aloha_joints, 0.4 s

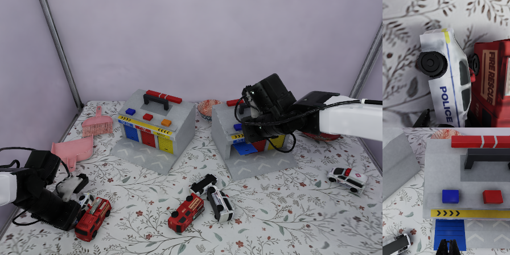R joints 42 102 83 -30 18 17, 386 -111 186, 68 19 -71, 31 -95 4, 0. L joints -1 67 26 -37 8 16, 194 372 22, 23 -15 -96, -32 -94 7, 34. Camera -173 39 657, 77 2 -64, 2 -100 -1
[-0.010, 1.165, 0.454, -0.639, 0.147, 0.279, 0.35, 0.738, 1.784, 1.440, -0.515, 0.319, 0.300, 0.00]

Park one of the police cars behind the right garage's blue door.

[-0.010, 1.162, 0.454, -0.639, 0.147, 0.279, 0.35, 0.731, 1.769, 1.441, -0.503, 0.319, 0.321, 0.00]
